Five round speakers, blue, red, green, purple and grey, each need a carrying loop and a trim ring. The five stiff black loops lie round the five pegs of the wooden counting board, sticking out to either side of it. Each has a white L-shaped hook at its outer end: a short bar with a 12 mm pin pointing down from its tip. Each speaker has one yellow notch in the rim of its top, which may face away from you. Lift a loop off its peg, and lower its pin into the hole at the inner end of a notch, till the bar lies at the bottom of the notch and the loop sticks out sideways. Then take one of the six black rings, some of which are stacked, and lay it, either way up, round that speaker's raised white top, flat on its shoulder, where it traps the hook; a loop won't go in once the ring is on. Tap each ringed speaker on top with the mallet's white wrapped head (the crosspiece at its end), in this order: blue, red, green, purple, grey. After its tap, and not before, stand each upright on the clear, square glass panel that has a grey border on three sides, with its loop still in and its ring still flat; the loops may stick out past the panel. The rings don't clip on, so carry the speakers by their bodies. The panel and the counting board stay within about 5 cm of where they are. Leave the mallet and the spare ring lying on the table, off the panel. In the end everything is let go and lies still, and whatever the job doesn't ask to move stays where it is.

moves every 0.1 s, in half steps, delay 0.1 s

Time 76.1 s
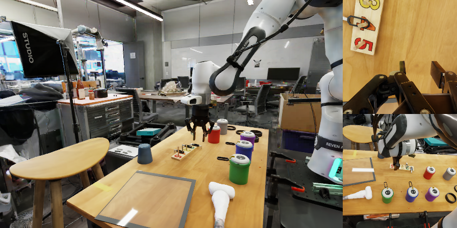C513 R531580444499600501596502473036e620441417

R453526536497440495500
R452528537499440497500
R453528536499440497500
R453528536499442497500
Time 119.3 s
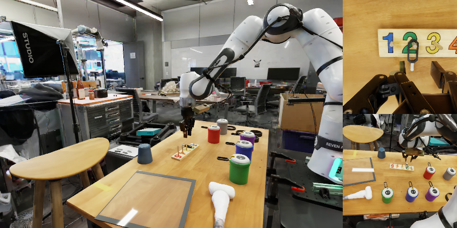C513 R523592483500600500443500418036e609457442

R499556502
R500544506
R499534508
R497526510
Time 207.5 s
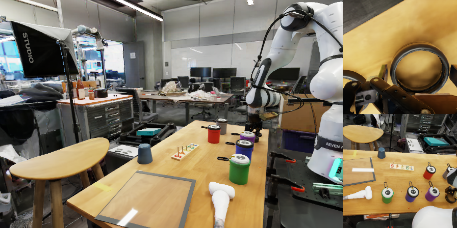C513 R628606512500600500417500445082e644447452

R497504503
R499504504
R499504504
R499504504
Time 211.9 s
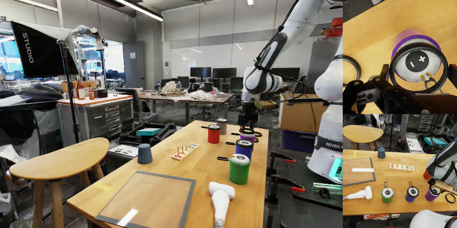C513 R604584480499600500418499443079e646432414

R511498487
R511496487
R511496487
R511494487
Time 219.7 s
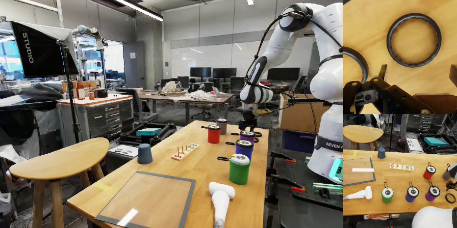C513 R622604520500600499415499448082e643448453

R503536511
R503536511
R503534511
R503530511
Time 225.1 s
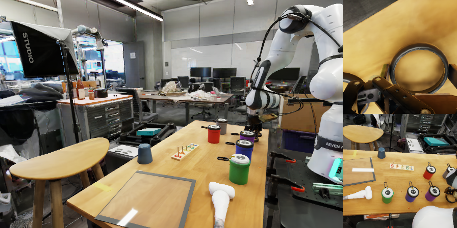C513 R628609513499600500416500446078e645448453

R497502495
R499502496
R499502496
R497490495
R497478495
R491450489498496499490
R485424483498490499490
R470394469498478499490
R459372456500470500490
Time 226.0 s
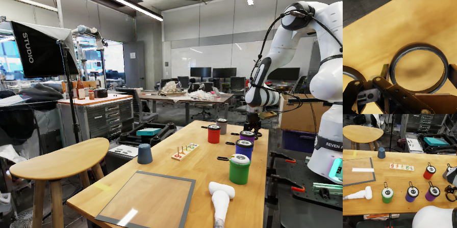C513 R624600512500600500419500441078e645443445

R449362442500464500490
R445358430500462500490
R443388423500464500490
R442420419500468500490
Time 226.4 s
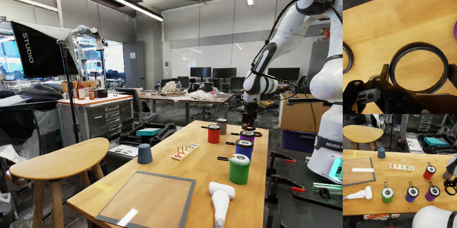C513 R615582504500600501432501426078e646436428

R440446418500472500490
R457470438497480501490
R454482439497482501490
R450490438497480501490
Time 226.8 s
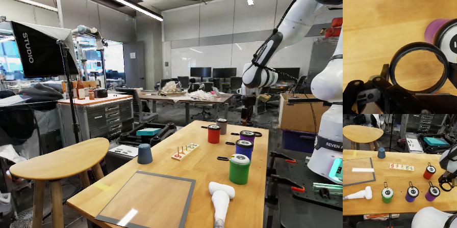C513 R609577495501600501441501420078e646433418

R441494429499478502490
R449492442499482504490
R450490438499482504490
R449490436499480504490
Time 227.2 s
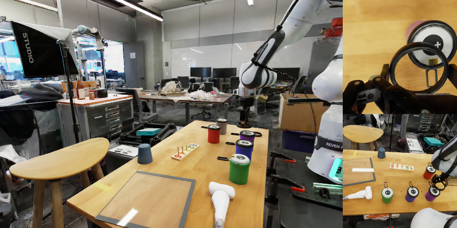C513 R601578484501600500450501413078e645432413

R444490426499476502490
R454490441501482503490
R453490437501480503490
R452490432501480504490
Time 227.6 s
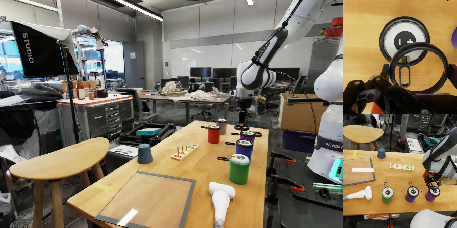C513 R595578476502600500459501409078e645432409

R447490422501478504490
R457490438501482504490
R458490434501480504490
R457490430501480504490
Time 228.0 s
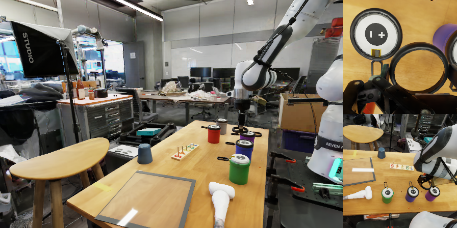C513 R589578464502600500470500405078e646432404

R452490420501476504490
R460490435501482504490
R460488433501480504490
R462490429501480504490
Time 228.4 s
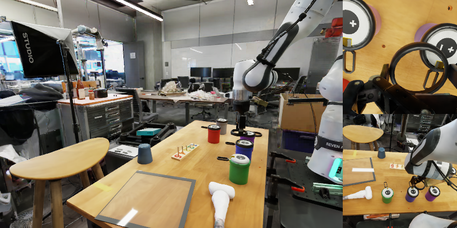C513 R584578455502600500479501402078e647432400

R457490417499476504490
R463490432499482504490
R464490428499480504490
R466490422499480504490
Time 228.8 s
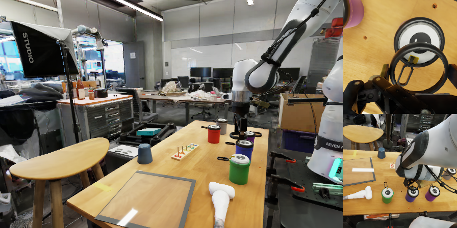C513 R579578444501600500491501400078e649432397

R463490411499476504490
R469490427499482504490
R470488423499482504490
R471488419499480502490
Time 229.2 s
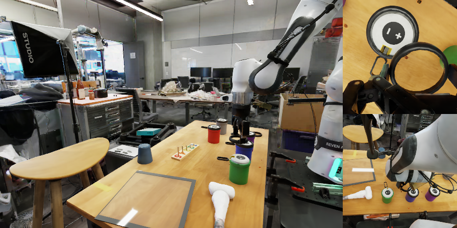C513 R575578433501600501502501400078e650432394

R468490408499478502490
R469490400497476501490
R470490402497478503490
R474488416497484503490
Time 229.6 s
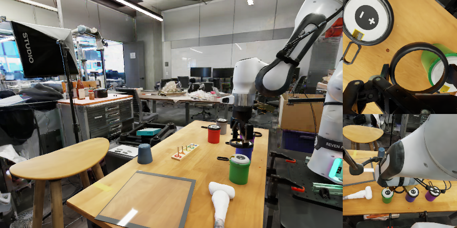C513 R572578421501600501514501401078e651432392

R475494427497486503490
R478498438497488501490
R478500445497490501490
R478500457497496503490
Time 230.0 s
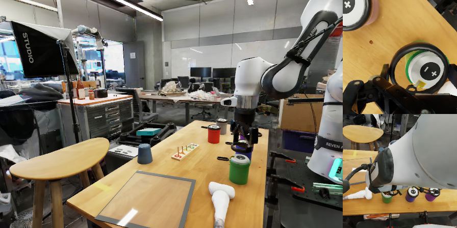C513 R571578413501600502523501403078e652433391

R478506464497498503490
R477510467
R476514469
R477512474
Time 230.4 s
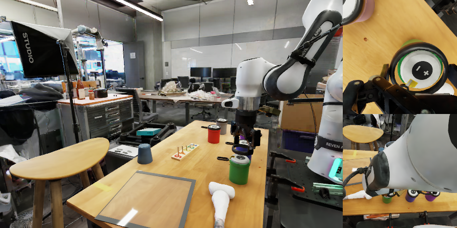C513 R571579410501600502525502403078e651433391

R478514478
R477514480
R478516483
R478518485
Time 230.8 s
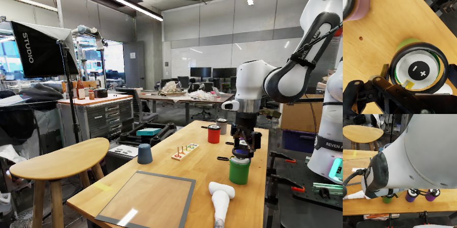C513 R571581409501600501525501403078e649432392

R479514487
R480510490
R480504490
R480502491
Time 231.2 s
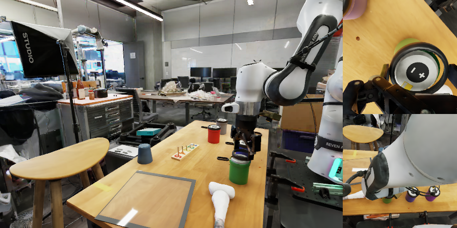C513 R571583408501600501525501403078e647432394

R482500492
R483498493
R489498496
R494498498
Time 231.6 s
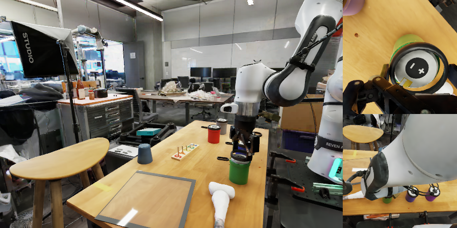C513 R568583407500600500524501403078e645432395

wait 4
R502502501
R501504503
R501508503
R499510502
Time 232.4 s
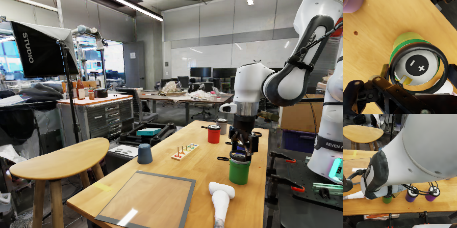C513 R568583407500600500524500403078e644433396

R500512500
R498514499
R499516497
R498516499
